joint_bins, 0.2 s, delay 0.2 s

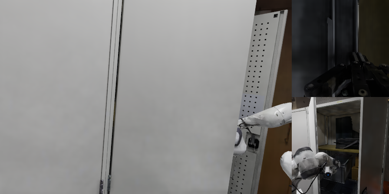R joints 92 -51 -93 -140 116 150 -90, 589 129 291, 72 70 0, 1 0 100, 4. Camera -128 998 658, 80 -60 -11, -59 -80 9

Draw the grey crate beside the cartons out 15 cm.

128 128 129 128 129 128 128 92
